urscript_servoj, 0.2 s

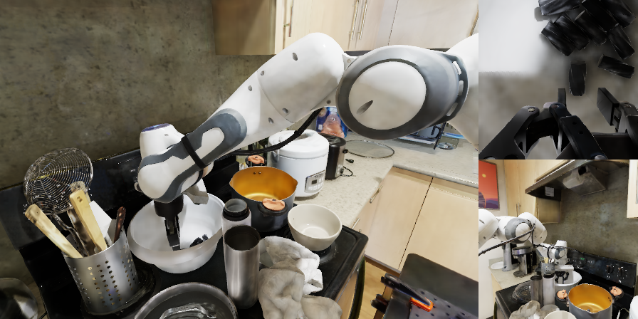R joints 11 50 7 -79 -4 126 -44, 698 202 41, 0 0 -100, -87 50 0, 34. Camera 205 443 542, 62 -66 -42, -73 -68 -2
servoj([0.1851, 0.8731, 0.1160, -1.3770, -0.0644, 2.2060, -0.7756])
rq_move(145)

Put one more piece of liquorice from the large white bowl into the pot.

servoj([0.1847, 0.8874, 0.1139, -1.3823, -0.0660, 2.2238, -0.7745])
